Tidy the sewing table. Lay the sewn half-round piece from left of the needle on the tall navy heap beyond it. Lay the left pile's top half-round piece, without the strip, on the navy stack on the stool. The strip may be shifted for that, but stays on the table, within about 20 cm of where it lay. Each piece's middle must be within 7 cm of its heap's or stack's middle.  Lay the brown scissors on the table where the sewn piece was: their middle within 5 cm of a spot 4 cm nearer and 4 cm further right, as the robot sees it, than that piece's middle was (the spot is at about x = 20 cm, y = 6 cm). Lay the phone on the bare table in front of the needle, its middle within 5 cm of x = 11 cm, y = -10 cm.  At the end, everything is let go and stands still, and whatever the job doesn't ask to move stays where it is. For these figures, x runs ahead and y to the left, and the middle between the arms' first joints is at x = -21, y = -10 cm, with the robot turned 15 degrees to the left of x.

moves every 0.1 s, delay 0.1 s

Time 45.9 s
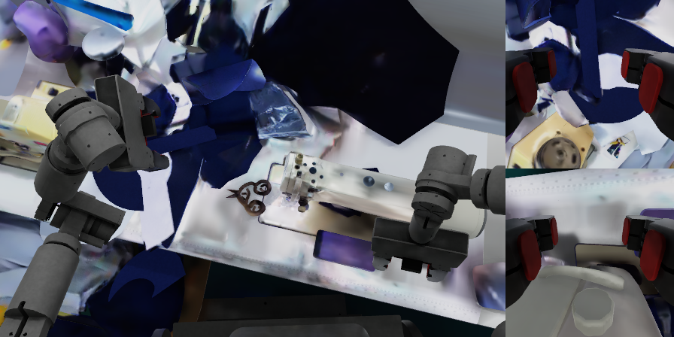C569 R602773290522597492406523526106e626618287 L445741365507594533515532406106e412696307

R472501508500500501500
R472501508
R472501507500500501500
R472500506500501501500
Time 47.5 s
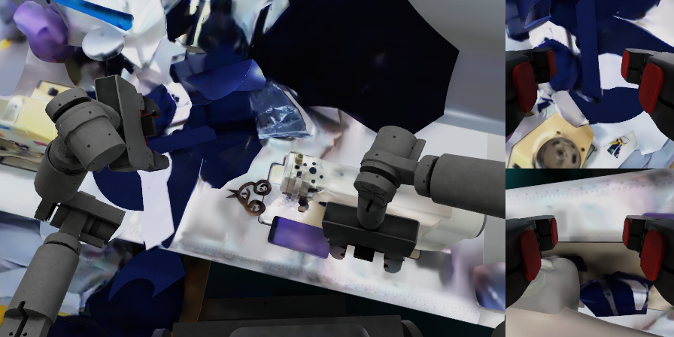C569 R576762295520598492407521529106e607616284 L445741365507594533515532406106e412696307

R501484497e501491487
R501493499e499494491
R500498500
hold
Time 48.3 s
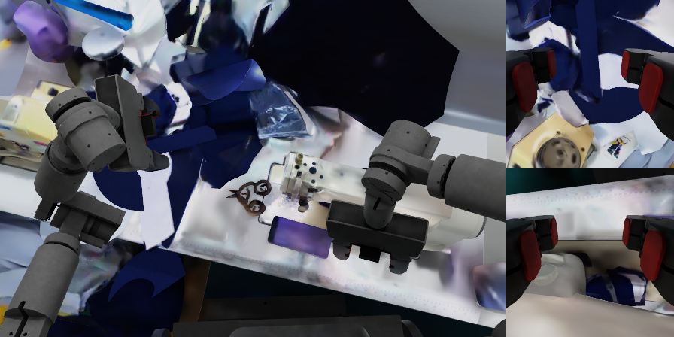C569 R576756293520598492407521529106e609613280 L445741365507594533515532406106e412696307

hold
hold
hold
hold
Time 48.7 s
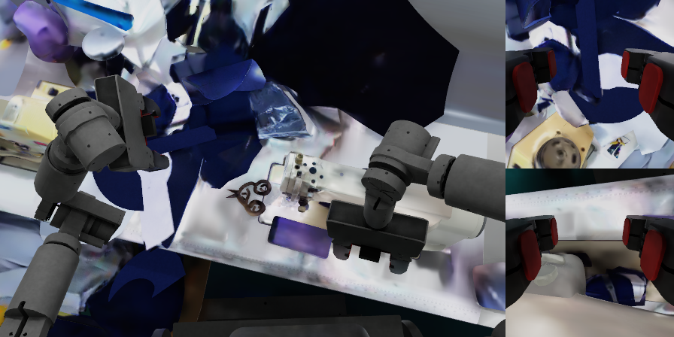C569 R576756293520598492407521529106e609613280 L445741365507594533515532406106e412696307

hold
hold
hold
hold
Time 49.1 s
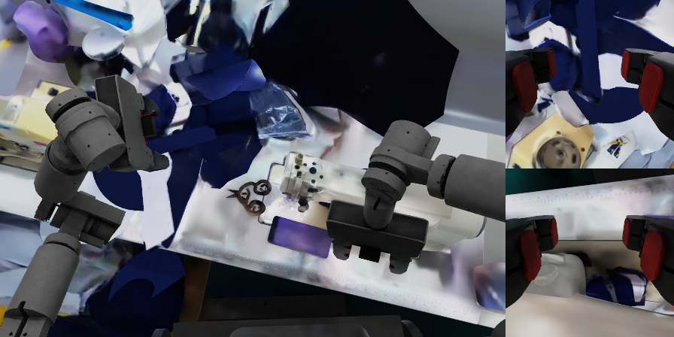C569 R576756293520598492407521529106e609613280 L445741365507594533515532406106e412696307

done
